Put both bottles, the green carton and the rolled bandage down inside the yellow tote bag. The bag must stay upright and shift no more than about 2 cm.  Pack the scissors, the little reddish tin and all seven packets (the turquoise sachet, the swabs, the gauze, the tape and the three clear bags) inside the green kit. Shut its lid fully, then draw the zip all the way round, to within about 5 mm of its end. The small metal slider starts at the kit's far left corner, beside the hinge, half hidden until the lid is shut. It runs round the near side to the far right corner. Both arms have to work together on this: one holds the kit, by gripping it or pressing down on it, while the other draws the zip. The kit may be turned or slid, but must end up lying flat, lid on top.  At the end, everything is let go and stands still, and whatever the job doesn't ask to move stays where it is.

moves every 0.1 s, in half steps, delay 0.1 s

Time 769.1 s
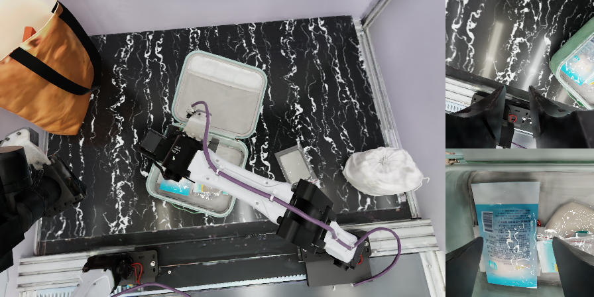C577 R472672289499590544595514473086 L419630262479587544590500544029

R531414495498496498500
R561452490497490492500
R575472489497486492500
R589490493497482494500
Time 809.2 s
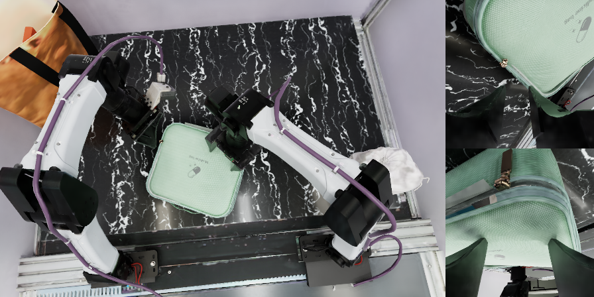C577 R498667285490599492573501432075 L451661295549584479551452429029

R557596492492506461500 L485524531542542480500
R555596491492504461500 L485520533546542478500
R555596491492504461500 L485516535548540479500
R555596491494504461500 L486508541553540477500
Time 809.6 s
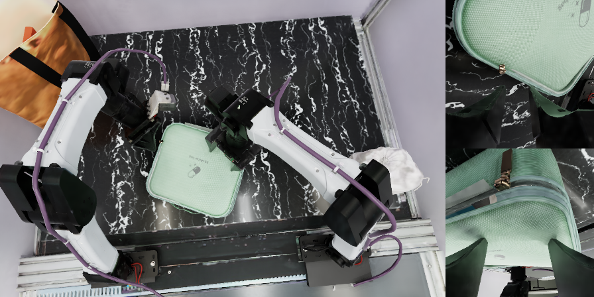C577 R498667285490599492573501432075 L451664293555580475529454416029

R555596493494506461500 L486504543555540477500
R555596493494506461500 L486506541555540477500
R557596494492506461500 L486508537555540477500
R557596492492506461500 L486508537553540477500
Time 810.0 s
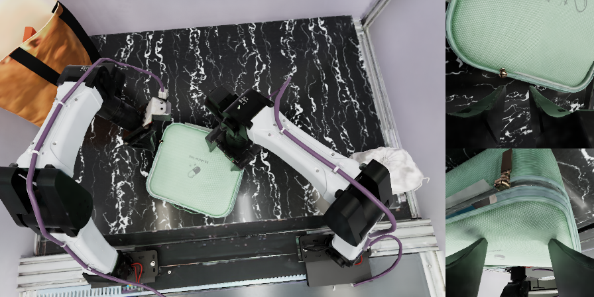C577 R498667285490599492573501432075 L451665294561576475505465406029

R557596494492506461500 L486508537553540477500
R555596491494504461500 L486506537553540477500
R555596491494504461500 L487508529551540477500
R555596493494504461500 L487508525540530484500
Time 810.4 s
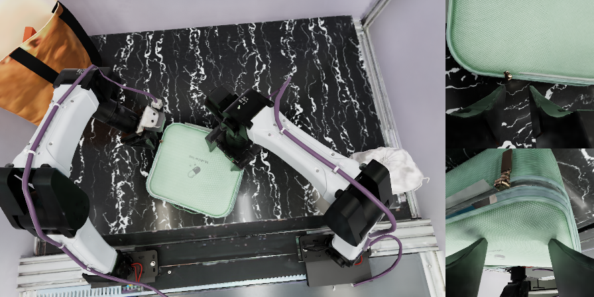C577 R498667285490599492573501432075 L451666295566571476483483403029

R557596494492506461500 L486506523529518491500
R557596492492506461500 L486504519518508498500
R557596492492506461500 L484504517512502501500
R555596491494504461500 L482506516510498503500
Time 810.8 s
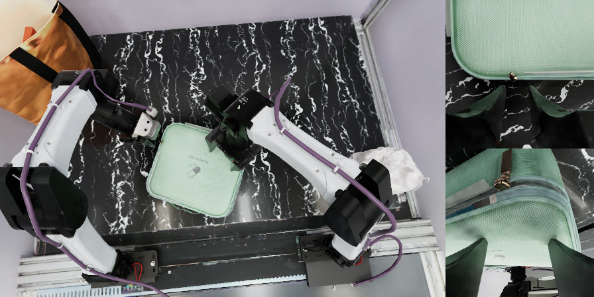C577 R498667285490599492573501432075 L451666296568569476471496404029

R555596491494506461500 L482506516508496505500
R555596493494506461500 L482506516508496505500
R557596492492506461500 L486506515508496505500
R557596492492506461500 L493506511506498505500
